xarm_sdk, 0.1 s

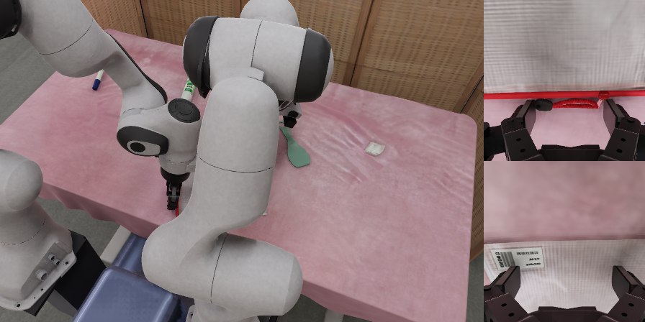R 520 -95 16, -19 38 -90, -90 -43 0, 85. L 254 19 19, -10 19 -98, -90 -43 1, 63. Camera -217 -372 943, 56 22 -80, 37 -93 0
right.set_servo_cartesian([519.7, -94.8, 15.5, 179.7, 25.2, -64.9])
right.set_gripper_position(850)
left.set_servo_cartesian([253.7, 18.8, 18.7, 179.4, 12.2, -64.7])
left.set_gripper_position(626)

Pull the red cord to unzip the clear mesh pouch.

right.set_servo_cartesian([520.0, -95.5, 12.5, 179.7, 25.1, -65.0])
left.set_servo_cartesian([239.6, 13.3, 18.9, 179.4, 12.2, -64.7])
left.set_gripper_position(508)
